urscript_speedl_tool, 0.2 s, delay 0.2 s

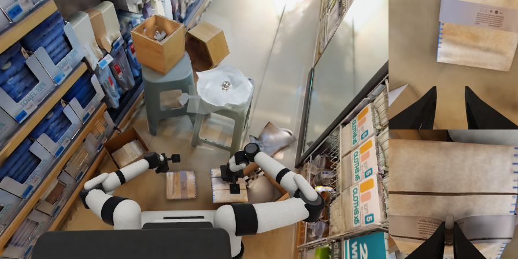R 183 1059 396, 0 99 -14, -100 0 -2, 9. L -153 1198 518, 18 98 4, 21 0 -98, 31. Camera 1359, 1 84 55, 100 -1 0

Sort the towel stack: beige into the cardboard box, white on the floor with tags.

speedl(in_tool([0.000, 0.000, 0.000, 0.00, 0.00, 0.00]), a=5) # right
rq_move(255) # right
speedl(in_tool([0.103, 0.092, 0.159, -0.05, -0.08, 0.28]), a=5) # left
rq_move(163) # left
